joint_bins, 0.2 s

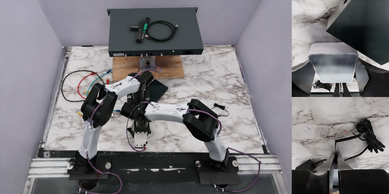R joints 64 120 84 -51 -1 -118, 205 57 19, -1 6 -100, -2 100 6, 7. L joints -36 121 87 -52 -1 -37, 300 69 14, 7 0 -100, 2 -100 0, 70. Camera -156 40 965, 49 -1 -87, -2 -100 0

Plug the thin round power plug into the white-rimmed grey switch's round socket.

129 127 127 129 130 129 67 128 128 128 128 128 128 167
